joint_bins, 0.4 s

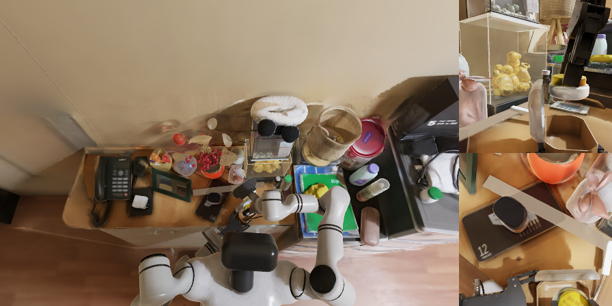R joints 69 94 -122 -112 -112 -100 232, 266 -40 111, 16 14 -98, 65 -76 0, 39. L joints 28 -118 140 75 20 34 -14, 249 -20 17, 71 -68 -18, -69 -72 0, 60. Camera 23 34 1190, 42 2 -91, 5 -100 0

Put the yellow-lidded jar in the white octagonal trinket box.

120 132 118 130 117 136 125 130 128 128 128 128 128 128 128 73
